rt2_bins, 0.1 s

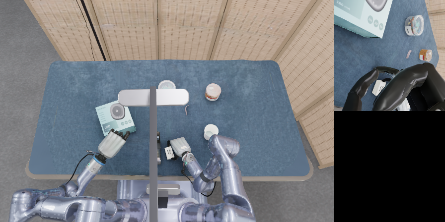R 304 -20 20, -18 54 -82, 95 32 0, 53, tips -14 86 127, -25 129 146, -31 83 98, -43 82 79, -60 84 69. L 328 201 205, 58 -42 -70, 50 -49 71, 37, tips 0 86 126, 14 117 154, 20 80 97, 33 82 79, 48 86 68. Camera 16 -7 1215, 40 2 -91, 4 -100 0

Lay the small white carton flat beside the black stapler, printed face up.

0 128 128 128 128 128 128 236 128 128 128 128 128 128 128 128 128 128 128 128 128 128 128 128 128 128 128 128 128 149 128 128 128 128 128 128 128 128 128 128 128 128 128 128 128
